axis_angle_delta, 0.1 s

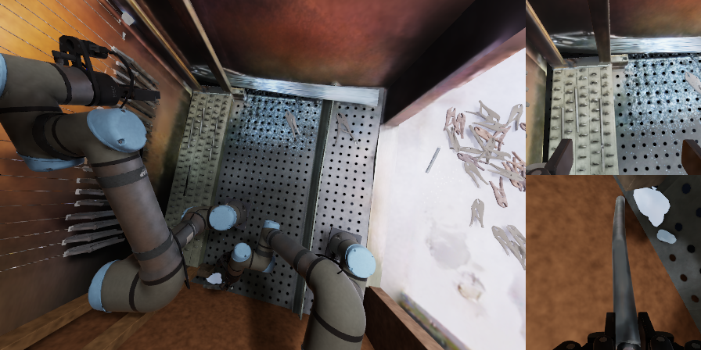R -347 222 245, -81 17 -57, 47 -41 -78, 22. L 378 549 713, 48 1 -88, 2 -100 0, 88. Camera 187 60 1160, 8 15 -99, 26 -96 -13

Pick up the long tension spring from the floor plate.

right position: 0.1 0.2 -1.9; rotation: -0.04 -0.05 -1.00 0.6; gripper: 0.0
